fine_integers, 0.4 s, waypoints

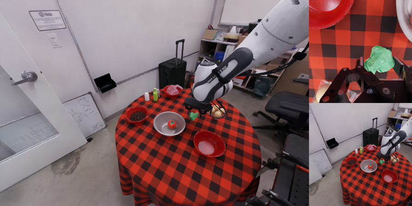R 612 -111 81, 2 0 -100, 95 30 2, 56. Camera 359 437 644, 59 -51 -63, -68 -73 -5
61159,-11083,8076,18437,25197,216,5570

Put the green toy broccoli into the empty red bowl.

59617,-10856,10033,18559,25353,-95,1562
